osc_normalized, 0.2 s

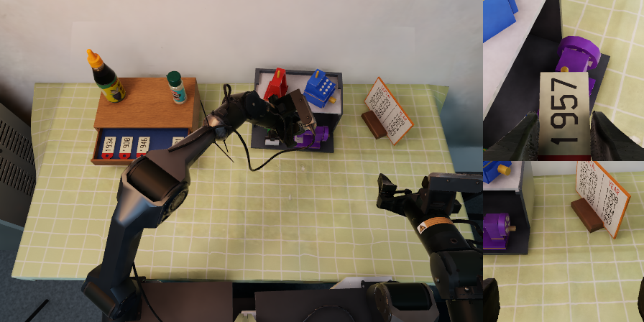R 218 -301 243, 82 -4 -57, -6 -100 -1, 83. L 415 -112 127, 22 -64 -74, -95 -30 -3, 29. Camera -13 19 861, 40 2 -91, 2 -100 -1

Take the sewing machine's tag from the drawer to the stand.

[0.000, 0.000, 0.000, 0.000, 0.000, 0.000, -0.65, 0.034, -0.097, 0.007, -0.004, 0.001, -0.005, 1.00]
